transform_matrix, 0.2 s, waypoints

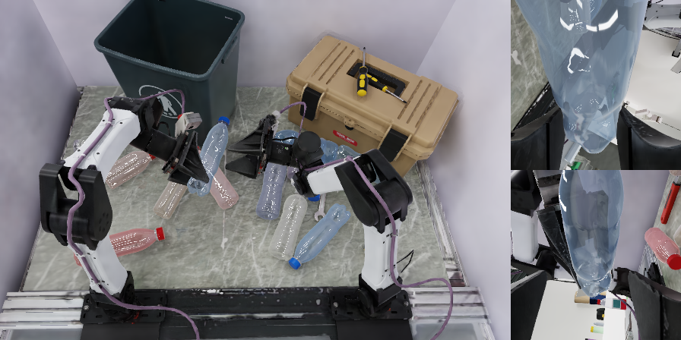R 322 40 205, 16 98 12, 2 12 -99, 82. L 252 114 208, -20 -85 -49, -13 -48 87, 45. Camera -175 14 957, 52 -3 -85, -2 -100 3
right matrix: 0.988 0.021 0.156 0.322 -0.157 0.119 0.980 0.040 0.002 -0.993 0.121 0.205; gripper: 0.082
left matrix: 0.973 -0.125 -0.196 0.252 -0.232 -0.476 -0.848 0.114 0.013 0.870 -0.492 0.208; gripper: 0.045

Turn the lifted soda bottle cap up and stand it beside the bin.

right matrix: 0.985 0.011 0.174 0.328 -0.174 0.133 0.976 0.049 -0.012 -0.991 0.133 0.203; gripper: 0.081
left matrix: 0.972 -0.128 -0.196 0.250 -0.234 -0.479 -0.846 0.115 0.014 0.868 -0.496 0.208; gripper: 0.001
